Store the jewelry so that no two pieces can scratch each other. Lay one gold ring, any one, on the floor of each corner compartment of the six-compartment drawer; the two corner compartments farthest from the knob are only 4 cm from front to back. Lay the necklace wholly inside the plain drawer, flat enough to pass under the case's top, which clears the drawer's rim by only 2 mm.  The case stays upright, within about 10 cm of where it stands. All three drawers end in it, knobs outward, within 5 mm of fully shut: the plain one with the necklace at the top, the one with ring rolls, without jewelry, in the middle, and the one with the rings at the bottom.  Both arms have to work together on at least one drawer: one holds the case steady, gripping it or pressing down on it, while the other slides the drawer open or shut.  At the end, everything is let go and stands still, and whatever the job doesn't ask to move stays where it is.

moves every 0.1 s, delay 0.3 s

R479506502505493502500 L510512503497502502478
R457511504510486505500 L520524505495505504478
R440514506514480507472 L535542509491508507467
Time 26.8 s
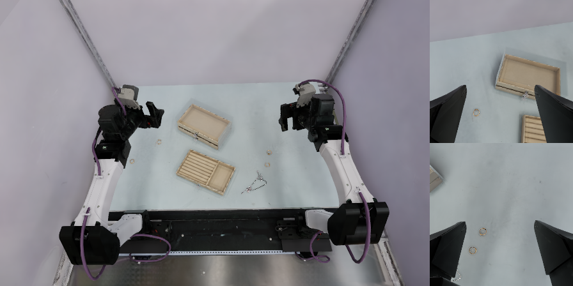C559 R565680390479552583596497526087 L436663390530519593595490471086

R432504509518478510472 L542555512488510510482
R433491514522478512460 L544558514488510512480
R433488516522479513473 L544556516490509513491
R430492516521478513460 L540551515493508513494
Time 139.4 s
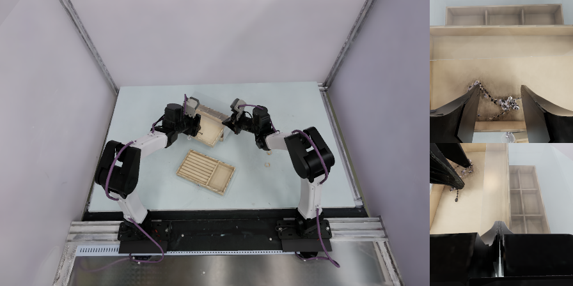C559 R500710407415517549550497587000 L470715408544555571586499448051

R501509497497500499500
R500509497497499499500
R500509497497499499500 L499499502
R500509497496499499500 L498498505
R500509497496499500500 L498498508501499500500
R500509497496499499500 L498498509
R500509497496499499500 L497500509
R499509496497499499500 L496500509
R499509496496499500500 L495501510500498500500
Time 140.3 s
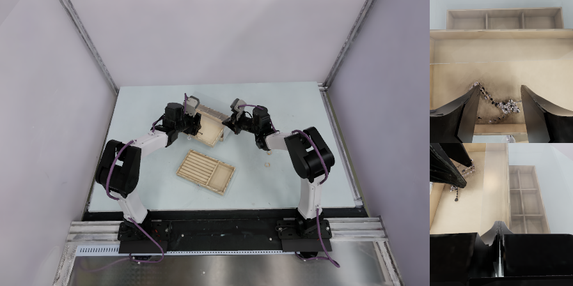C559 R500710407415517549550497587000 L470715409544554572586499448051

R499509496496499500500 L493502511
R500509497496499499500 L493502509
R500509497497499499500 L492501507
R500509497497499499500 L493499504
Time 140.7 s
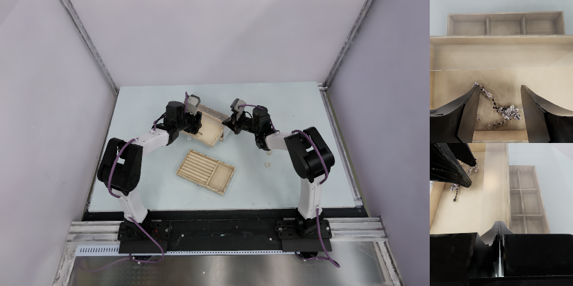C559 R500710407415517549550497587000 L471715411544554572586499448051

R500509497496499499500 L494498503
R500509497496499499500 L494498503
R499509497496499499500 L494498503
R499509496496499499500 L494498503
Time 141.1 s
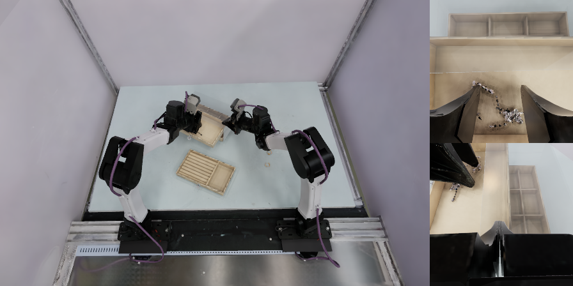C559 R500710407415517549550497587000 L470716412543555572586499449051

R499509496496499499500 L496498502
R500509497496499499500 L499498501
R500509497496499500500
R500509497496499499500
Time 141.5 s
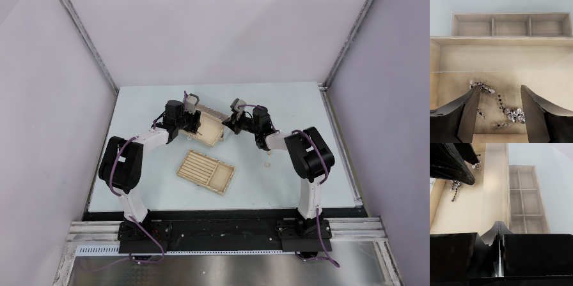C559 R500710407415517549550497587000 L469716413542554572587499450051

R499509496496499499500
R499509496497499499500
R500509497496499499500
R500509497496499499500
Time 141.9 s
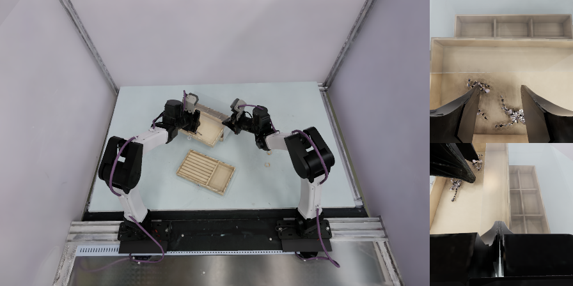C559 R500710407415517549550497587000 L469715413542554573587499450051

R500509497496499499500
R499509496496499500500
R500509497496499499500
R500509497496499499500 L498499495
R500509497497499499500 L496497491
R499509496496499499500 L493492486501500500500
R499509496496499499500 L491487481502500500500
R500509497496499500500 L490484476503500499500
R500509497496499500500 L489483476503500499500
R500509497496499499500 L491492481
R499509496497499499500 L493500487
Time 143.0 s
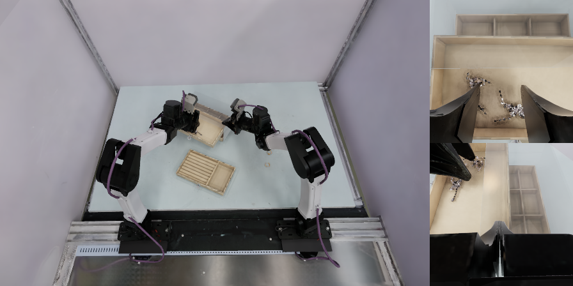C559 R500710407415517549550497587000 L468713411542553573587500450051

R499509497497499499500 L495507491
R500509497496499500500 L495510492
R500509497496499499500 L495510492
R500509497497499499500 L496508493
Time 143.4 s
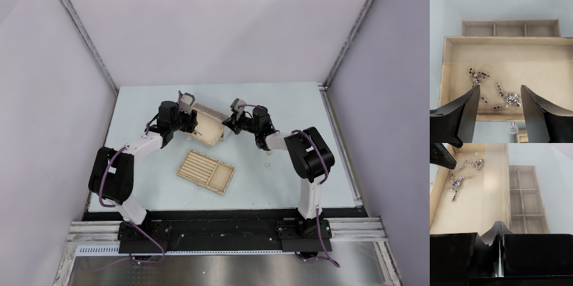C559 R500710407415517549550497587000 L467707408543549576587500450051

R499509497497499499500 L497502496
R500509497496499500500 L498497499
R500509497496499499500 L500495500
R500509497497499499500 L500497500
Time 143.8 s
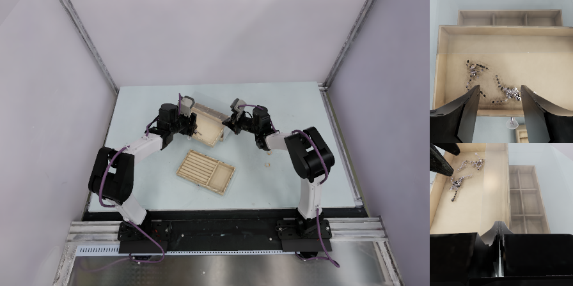C559 R500710407415517549550497587000 L466710406542552574587500450051

R500509497497499499500
R500509497497499500500
R500509497496499500500
R500509497496499499500
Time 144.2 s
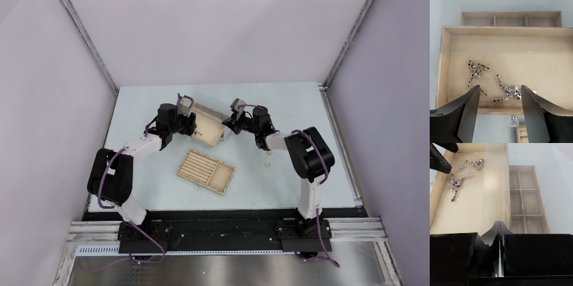C559 R500710407415517549550497587000 L465709406543551575587500451051

R499509497497499499500
R499509497497499499500
R500509497496499500500
R500509497496499500500
R500509497496499499500
R499509496497499499500
R500509497497499499500 L500505506500499501500
R500509497497499499500 L499507511499499501500
R500509497496499499500 L498510516498498501500
R500509497496499499500 L498512520498497501500
R500509497497499500500 L500505519
R500509497496499499500 L501497515
R500509497496499499500 L502492513
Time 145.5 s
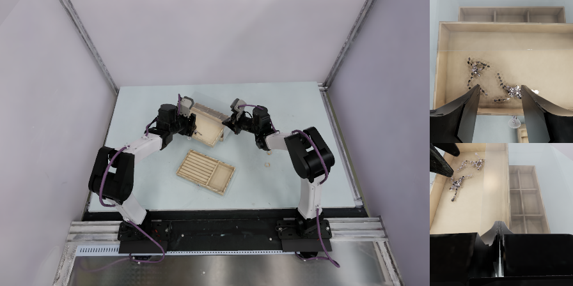C559 R500710407415517549550497587000 L465712406542553574587500451051

R500509497497499499500 L502491512503499499500
R500509497497499500500 L502491512503499499500
R499509497496499500500 L501492512
R500509497496499499500 L501493510
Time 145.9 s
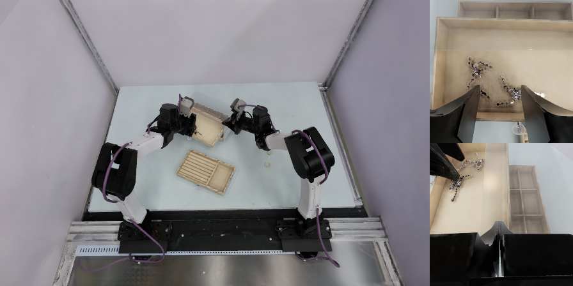C559 R500710407415517549550497587000 L465715408541555573587499451051

R499509497497499499500 L500496507
R500509497497499499500 L500499503
R500509497496499499500
R500509497497499500500
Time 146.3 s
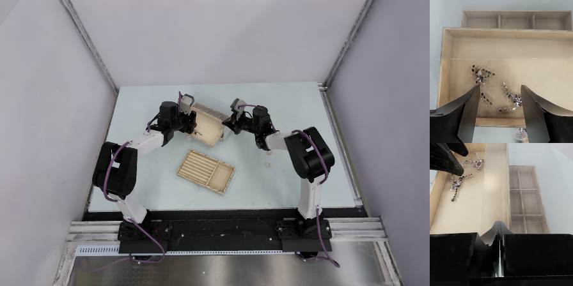C559 R500710407415517549550497587000 L465713410541553574587500452051

R500509497497499500500 L500499501
R499509497496499499500
R499509497497499499500
R499509497497499499500
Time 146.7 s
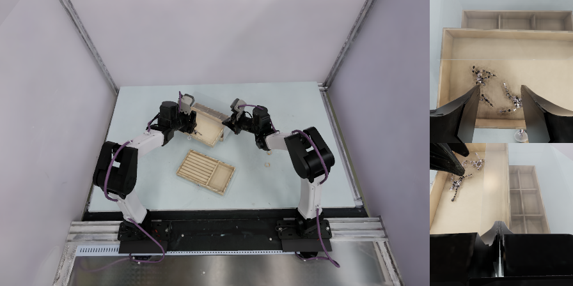C559 R500710407415517549550497587000 L465713410541553574587500452051

R500509497496499500500
R500509497496500500500
R500509497496499499500 L503502501
R500509497497499499500 L505503503499501500500
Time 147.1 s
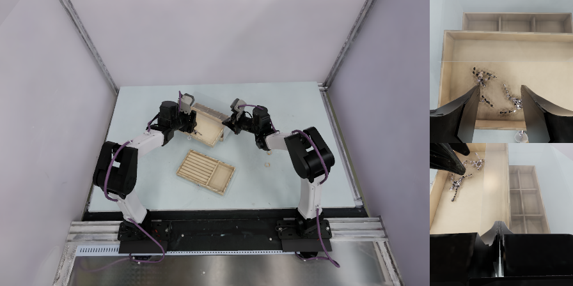C559 R500710407415517549550497587000 L465712411541552574587500452051

R501509497497500499500 L508504505
R500509497496499499500 L510503506
R500509497496499500500 L511501505500502500500
R501509497496500499500 L513500504
R500509497497499499500 L514499505
R500509497497499499500 L514499505
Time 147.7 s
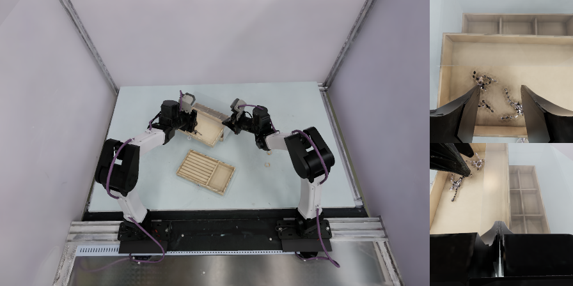C559 R500710407415517549550497587000 L466714413541553574588500452051

R500509497497499499500 L513500502
R500509497496499500500 L511500499
R500509497496499499500 L509500497
R500509497496499499500 L508500497
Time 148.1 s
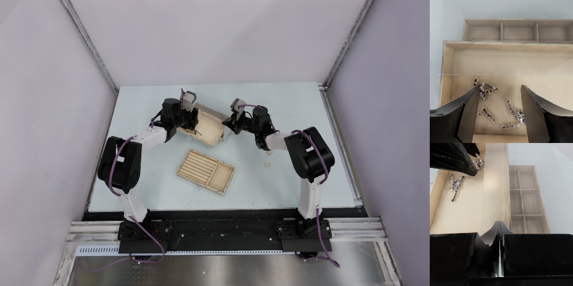C559 R500710407415517549550497587000 L467714415541553574587500452051

R499509497497499499500 L508500497
R500509497496499499500 L508499497
R500509497496499500500 L508500497
R500509497496499500500 L505500498
R500509497497499499500 L501501498
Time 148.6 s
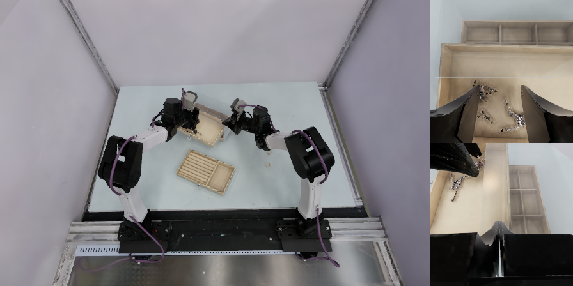C559 R500710407415517549550497587000 L468714415541553574587500451051

R499509497497499499500 L499502499
R499509497497499499500 L499502499
R500509497496499500500 L499502499
R500509497496500500500 L499502499
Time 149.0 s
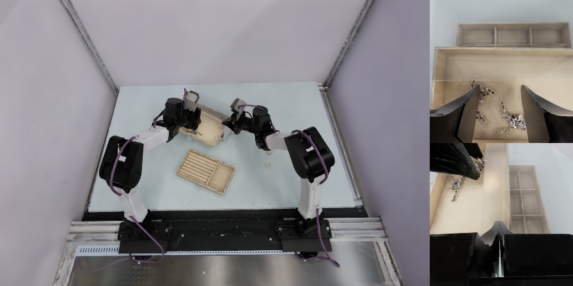C559 R500710407415517549550497587000 L470713415542552574587500450051

R500509497497499499500 L499502499
R500509497497499499500 L499502499
R501509497497499499500 L499502499
R500509497496499500500 L499502499
R500509497496499500500 L499502499
R500509497497499499500
R499509497497499499500
R499509496497499499500 L494499494
R500509497496499500500 L490496488
R500509497496499500500 L485495487500499500489
R500509497497499499500 L480494486500498500489
R499509497497499499500 L476491492501496500471
R500509497497499499500 L474491498502495500479
R500509497496499499500 L475494501502495500465
R500509497496499499500 L476497501501495500479
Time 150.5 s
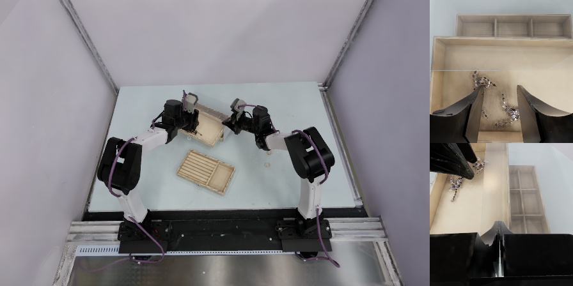C559 R500710407415517549550497587000 L468714413541554573587499451038

R500509497496499499500 L481497499501497500488
R500509497496499499500 L487496498
R500509497496499500500 L491496496
R500509497496499500500 L494496495
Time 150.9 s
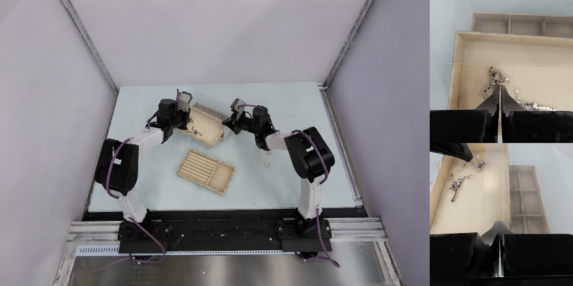C559 R500710407415517549550497587000 L462713414538553576590499455000

R500509497497499499500 L494496495
R499509496497499499500 L494496495
R499509496497499499500 L494496496
R500509497496499499500 L497494498
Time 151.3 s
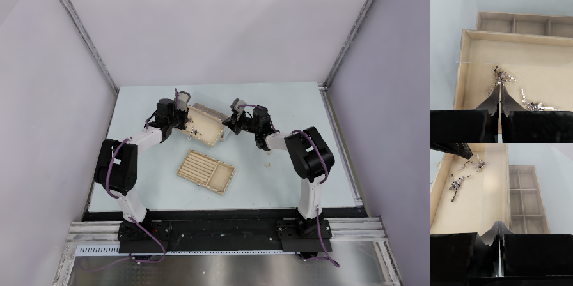C559 R500710407415517549550497587000 L461713414537554576590499456000

R501509497496500499500 L499495500
R500509497496499500500 L501498500
R500509497496499499500
R500509497497499499500
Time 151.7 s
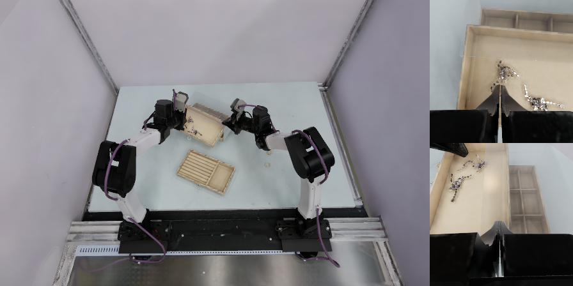C559 R500710407415517549550497587000 L459713413536553576590499457000

R500509497497499499500
R500509497496499500500
R500509497496499500500
R500509497497499499500 L504501503
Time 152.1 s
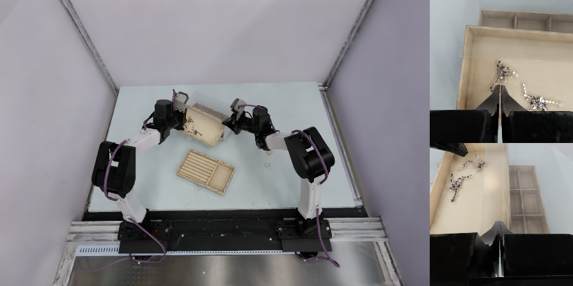C559 R500710407415517549550497587000 L459712413537553576590500456000

R499509496497499499500 L508502505500501500500
R499509497497499499500 L511503507
R500509497496499500500 L514504509500502500500
R500509497496499500500 L515504512
R500509497497499499500 L516502516
R499509497497499499500 L518498517502502500500
R500509497497499499500 L518496517502502499500
R500509497496499500500 L515498513
R500509497496499500500 L512499510
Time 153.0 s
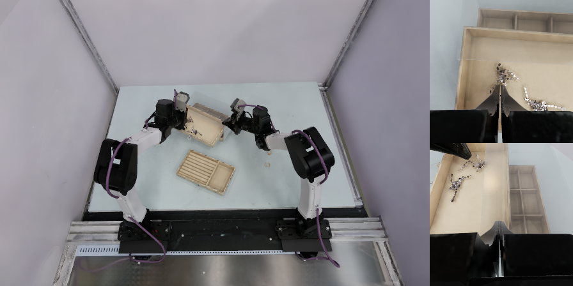C559 R500710407415517549550497587000 L460714415537554576590499456000

R500509497497499499500 L511499508
R499509497497499499500 L511499507
R500509497497499499500 L511499507
R500509497496499499500 L511499507
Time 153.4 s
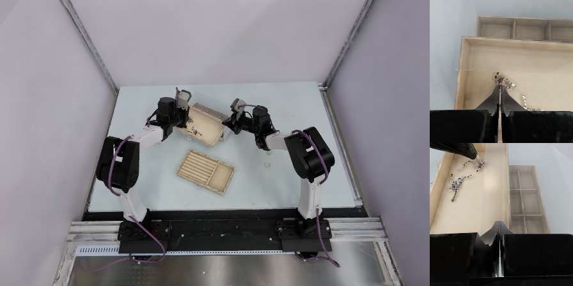C559 R500710407415517549550497587000 L462714417538553576589500455000

R500509497496499499500 L509499506
R500509497496499500500 L505499504
R500509497496499500500 L501499502
R500509497497499499500 L499499501
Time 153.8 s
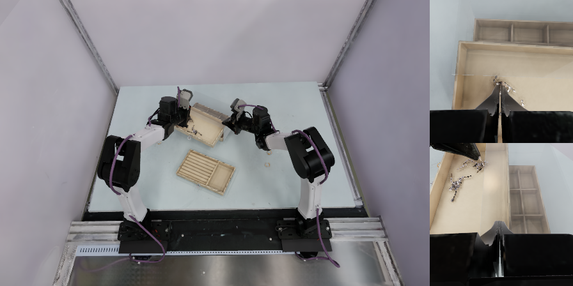C559 R500710407415517549550497587000 L463714418539553576589500454000

R499509496497499499500
R499509496497499499500
R500509497496499500500
R500509497496500500500
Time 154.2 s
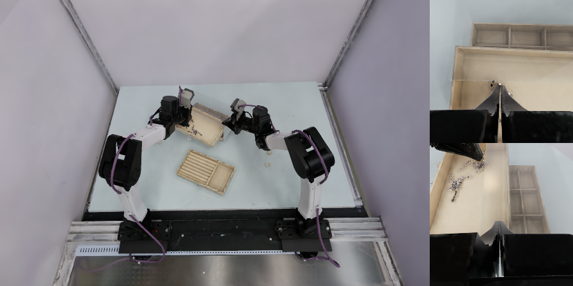C559 R500710407415517549550497587000 L465713418540552576589500454000

R500509497497499499500 L496502500
R500509497497499499500 L492504499499499501500
R501509498497500499500 L490506499
R500509497496499499500 L489509498498498501500
R500509497496499500500 L489512499497498501500
R500509497496499500500 L489515499496498502500
R500509497497499499500 L489518499496498502500
R499509497497499499500 L489519499496498502500
R500509497497499499500 L490514499497498501500
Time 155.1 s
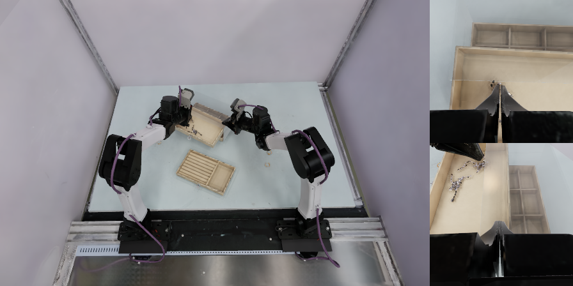C559 R500710407415517549550497587000 L464714419539552576589499454000

R500509497496499499500 L490510499497498501500
R500509497496499499500 L490508499
R500509497496499500500 L491507499
R500509497497499500500 L489507497
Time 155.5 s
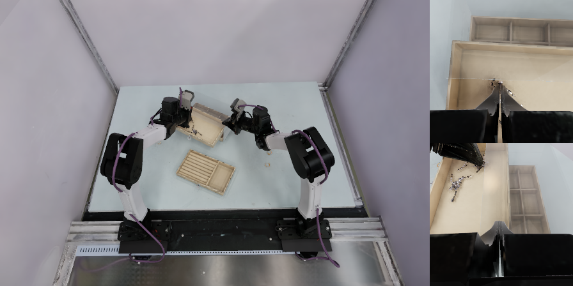C559 R500710407415517549550497587000 L464717418539554574589499454000

R500509497497499499500 L487508496498498501500
R499509496497499499500 L486508493497498501500
R500509497497499499500 L486509490497498501500
R500509497496499500500 L487509488497498501500
R500509497497499500500 L486509486497498501500
R500509497497499499500 L485509484496498502500
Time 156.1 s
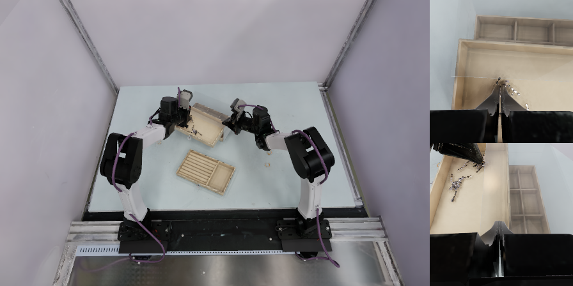C559 R500710407415517549550497587000 L462717419538554575590499456000

R499509497497499499500 L484510482495498502500
R500509497497499499500 L486510483495498502500
R500509497496499500500 L488510485495499502500
R500509497496499500500 L490509486495499502500
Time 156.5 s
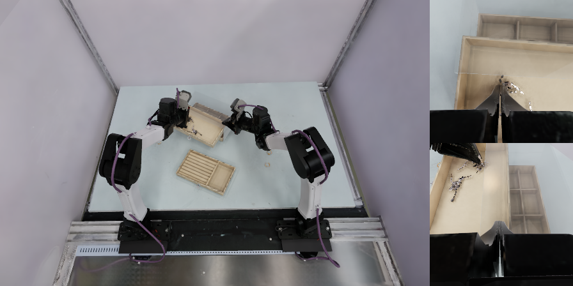C559 R500710407415517549550497587000 L461717419537553576590499457000

R500509497497499499500 L491509486495499502500
R499509496497499499500 L491509486495499502500
R499509497497499499500 L491509486495499502500
R500509497496499500500 L492509488495499502500
R500509497496499500500 L494508491496500501500
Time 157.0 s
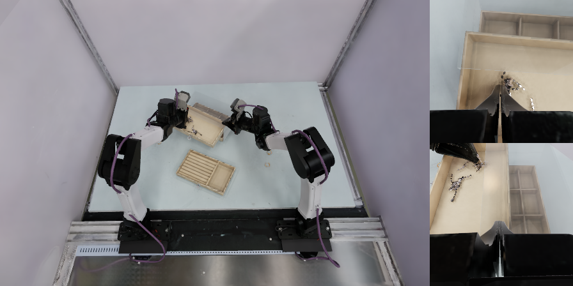C559 R500710407415517549550497587000 L460717418537554576590499457000

R500509497497499499500 L497506494497500501500
R499509496497499499500 L498506495
R500509497497499499500 L499506497
R500509497496499499500 L500505497
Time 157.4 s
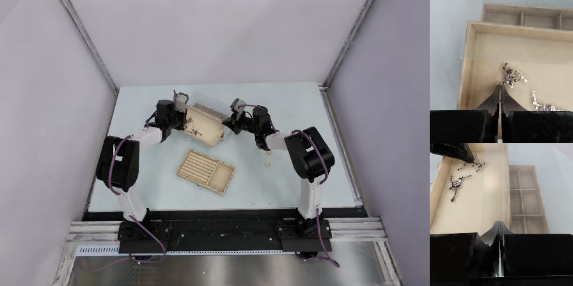C559 R500710407415517549550497587000 L458718416535556575591499458000

R501509497497499499500 L500505498
R500509497497499499500 L500505498
R500509497497499500500 L500505498
R500509497496499500500 L500505498
R500509497496499500500 L500505498
R499509497497499499500 L500505498
R499509496497499499500 L500505498
R499509497497499499500 L499504498
R500509497496499499500 L500504498
R500509497496499500500 L500504498
R500509497497499500500 L499504498
R500509497497499499500 L499504498
R500509497497499499500 L500504498
R500509497497499499500 L500504498
R500509497496499500500 L500504499
R500509497496499500500 L499495499501500500500
R500509497497499499500 L500485498503500499500
R499509497497499499500 L501483497502501500500
R499509497497499499500 L504481496501501501500
R500509497496499500500 L507480498501502501500
R500509497496499500500 L510480499500502502500
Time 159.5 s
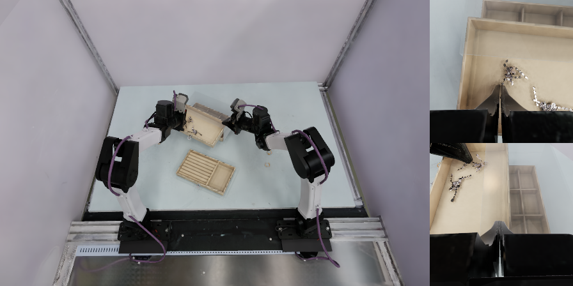C559 R500710407415517549550497587000 L457718414535557575591499458000

R500509497497499499500 L513480500500503502500
R499509496497499499500 L514479500500503502500
R500509497497499499500 L516479500500504502500
R500509497496499499500 L517479500500504502500
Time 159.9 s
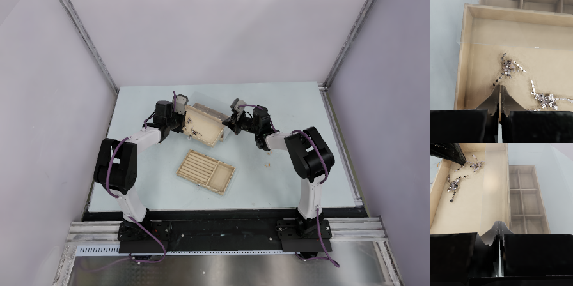C559 R500710407415517549550497587000 L457718411534561571591499458000

R500509497496499499500 L518479501499504502500
R500509497497499500500 L519479502500504502500
R500509497497499499500 L519479503500503501500
R500509497497499499500 L519480504501503501500
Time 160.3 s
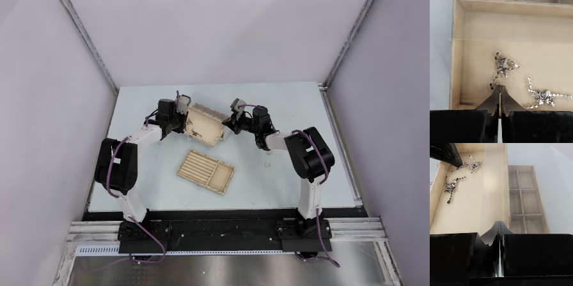C559 R500710407415517550550497587000 L458719409533568566590500456000

R499509497497499500500 L518484507501503501500
R500509497497499500500 L517488508501503500500
R500509497497499500500 L515493510502502500500
R500509497497499499500 L513496511502502499500
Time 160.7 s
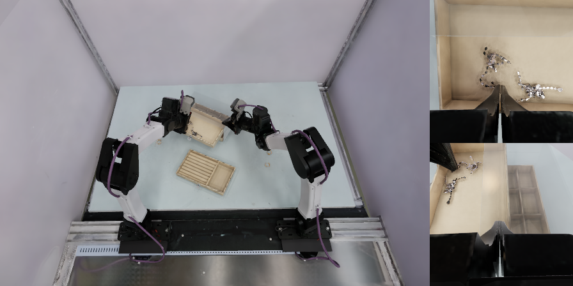C559 R500710407415517550550497587000 L460718406531573560589500454000

R499509497497499499500 L512499510502501499500
R499509497497499499500 L511502510501501499500
R500509497497499499500 L511500509
R500509497497499499500 L511500508
